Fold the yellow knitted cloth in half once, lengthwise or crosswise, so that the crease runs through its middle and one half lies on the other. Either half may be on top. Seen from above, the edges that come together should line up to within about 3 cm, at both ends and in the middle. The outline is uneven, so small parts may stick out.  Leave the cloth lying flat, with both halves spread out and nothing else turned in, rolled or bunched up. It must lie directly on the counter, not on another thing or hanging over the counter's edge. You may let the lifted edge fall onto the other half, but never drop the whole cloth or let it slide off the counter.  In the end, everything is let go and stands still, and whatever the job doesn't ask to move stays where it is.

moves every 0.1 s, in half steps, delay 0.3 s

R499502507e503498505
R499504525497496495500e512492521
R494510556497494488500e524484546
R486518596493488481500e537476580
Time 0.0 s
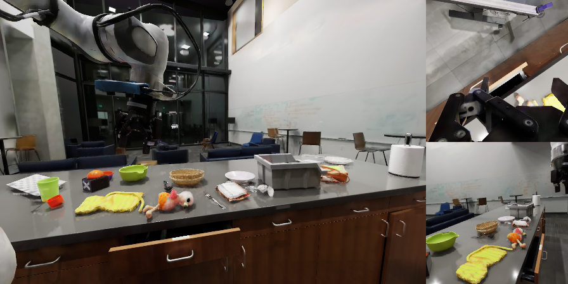C507 R441522366479597489408484536088e412454262

R476528634492484475500e546472618
R456544670491480469500e546474655
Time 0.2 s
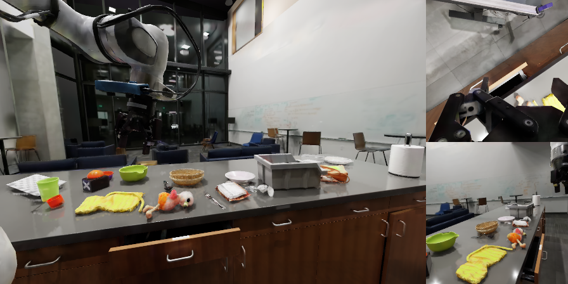C507 R441523367479597489408484535088e413454263

R430562699492474466500e540482687
R394580718494470465500e525496712
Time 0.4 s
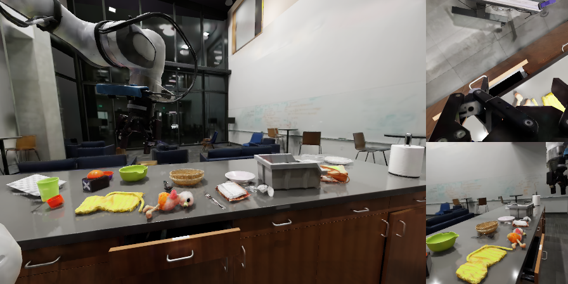C507 R439524372483598488406488533088e415453267

R356600725499466465500e506516728
R390576667499476476500e498520674
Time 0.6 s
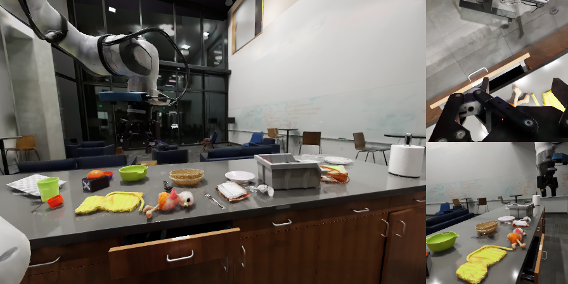C507 R435527383491599487404495527088e418451276

R363590662503476479500e482538673
R334606658506472481500e463556671
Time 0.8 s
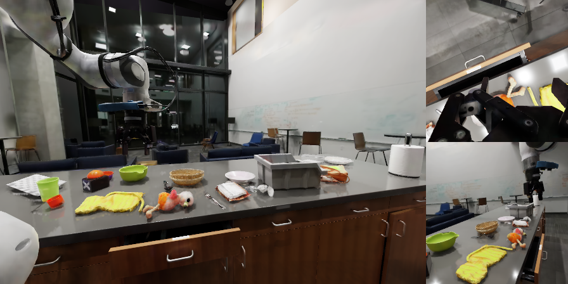C507 R427533398501599486402504519088e419450289

R283630658511466481500e437576677
R328604617509476487500e444566636
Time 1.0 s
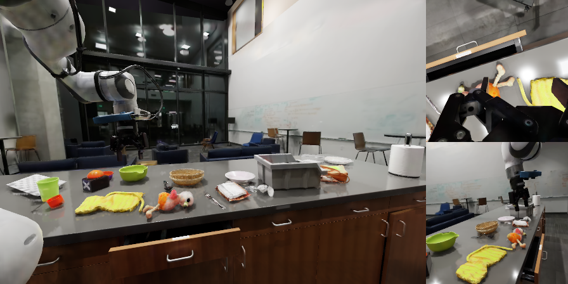C507 R415541410509599486401510511088e419452302

R311622601510476488500e430580632
R303628584511474490500e420592619
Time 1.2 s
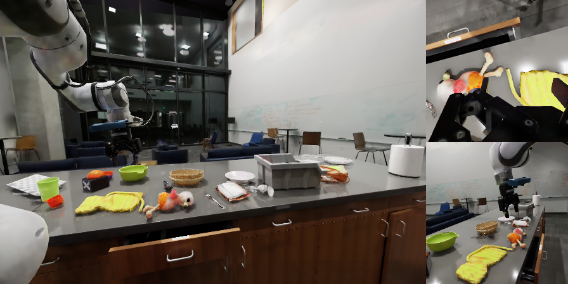C507 R403548420513598489401514504088e417455313

R281640571513472494500e410604613
R333604550509480496500e431582582
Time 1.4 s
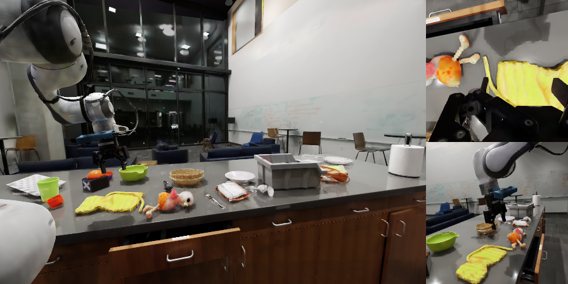C507 R386558428517598492402517496088e412460324

R339606534508482498500e429586570
R359594526509484500500e436580556
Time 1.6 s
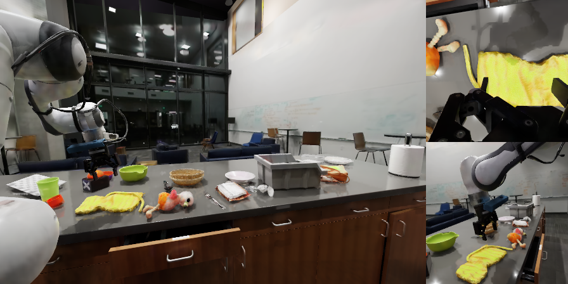C507 R372567433520598496402519489088e406466331

R374582519509486500500e444572545
R402564514509490500500e456558533
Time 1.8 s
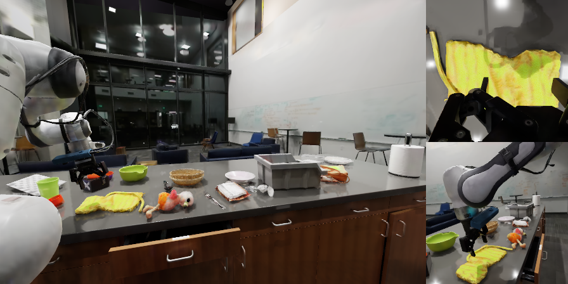C507 R356577434521598499404520483088e400472337

R443538515506496499500e473538522
R476514518
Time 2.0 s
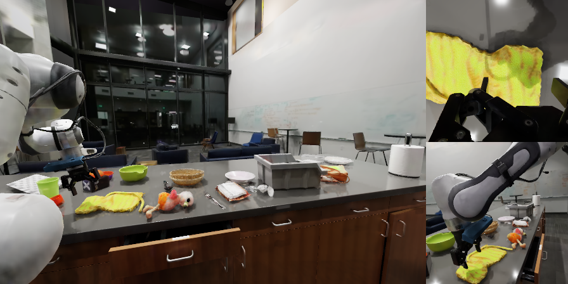C507 R346584435520598501404520479088e396477341

R496498520
R502492519
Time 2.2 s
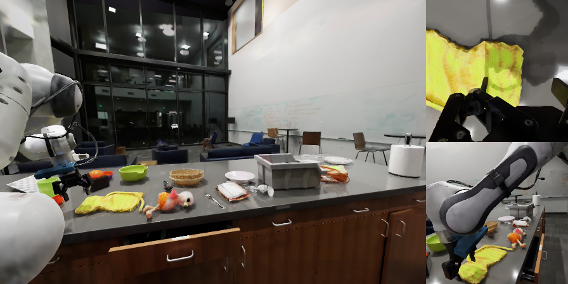C507 R338590434520598503405520476088e392481343

R504492513
R505496511
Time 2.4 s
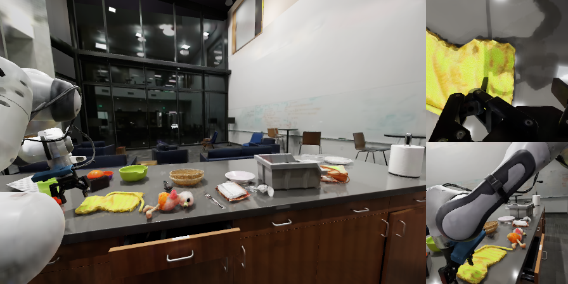C507 R336592434520598503405520476088e391483344

R505498506
R504500503
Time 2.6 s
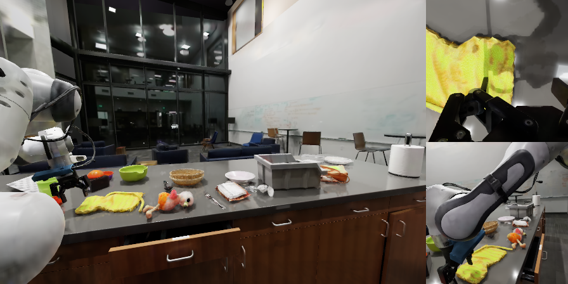C507 R335591435520598504405520476088e391483344

hold
hold
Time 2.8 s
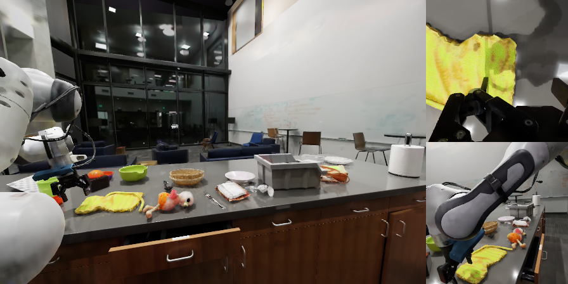C507 R336591436520598505405521476088e391483344

hold
hold
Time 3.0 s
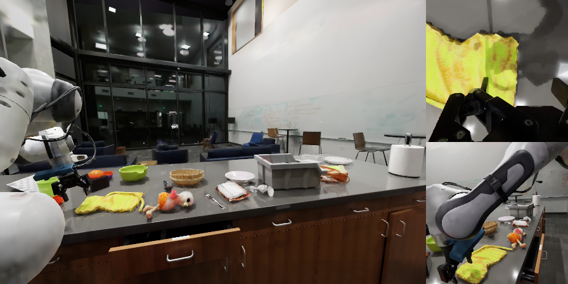C507 R336591437520598505405521477088e391483344

hold
hold
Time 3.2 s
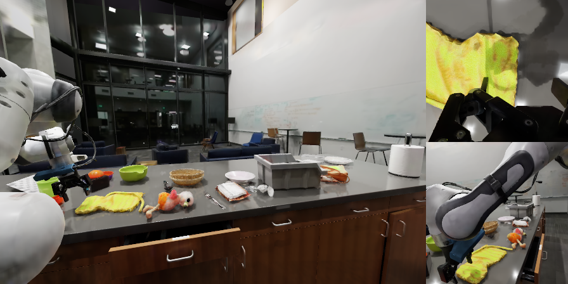C507 R336591437520598505405521477088e391483344

hold
hold
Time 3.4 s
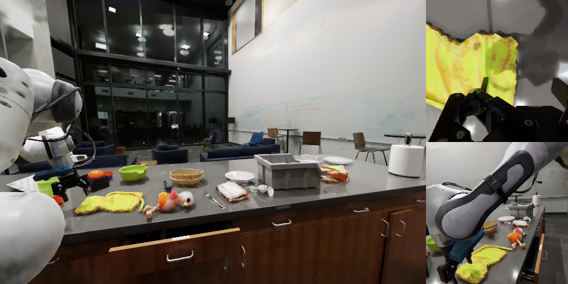C507 R336591436520598505405521477088e391483344

R506514508500500500460
R511524517500502500460
R511532523500502500460
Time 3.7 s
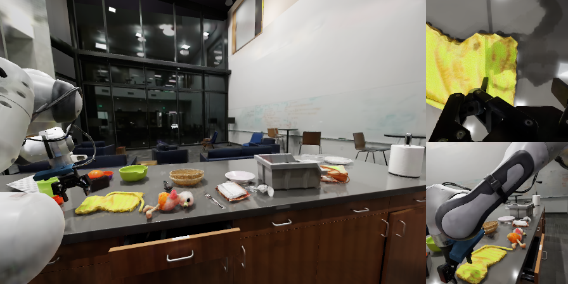C507 R336591436520598505405521477088e391483344

R510534524500502500460
R505532520500502500464
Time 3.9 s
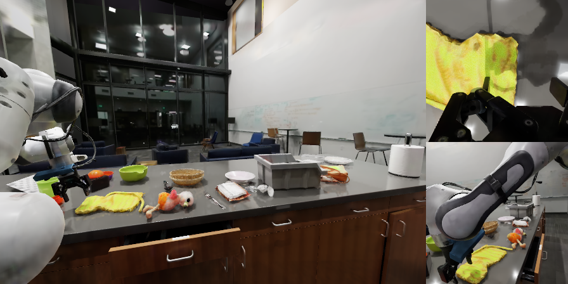C507 R336591437520598505405521477079e391483344

R500526513501500502474
R498522510503500501485
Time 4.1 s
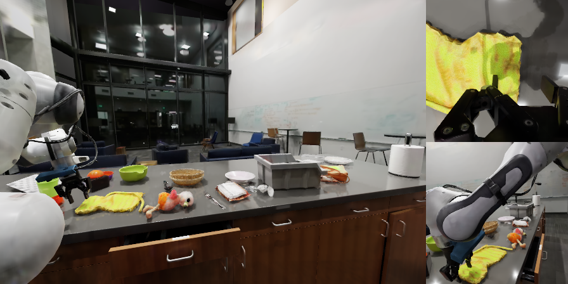C507 R338593438521598504405521478058e391485346

R497518508503498501495
R495518509
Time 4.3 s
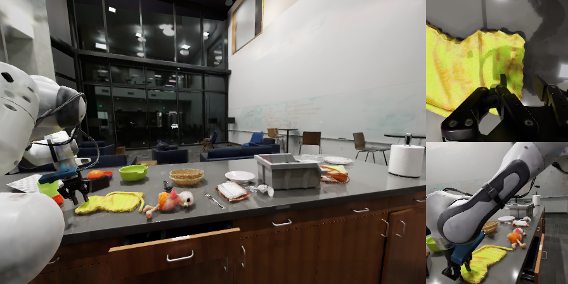C507 R338596439521598503405521478038e391486347

R495520509
R495518509
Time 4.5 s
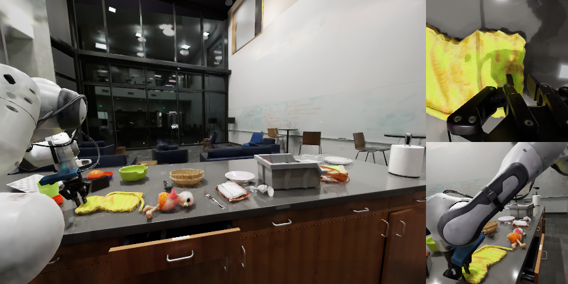C507 R338597439521598503405521478027e391487347

R495514509
R495514509
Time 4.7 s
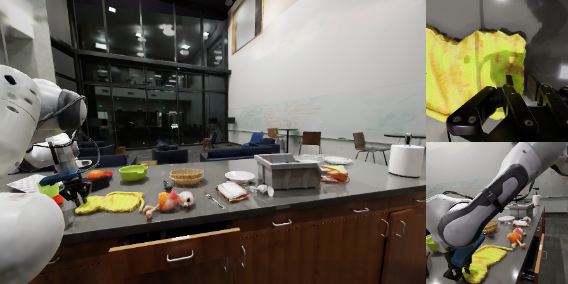C507 R339598439521598502405521478028e391488348

R495514509
R495514509
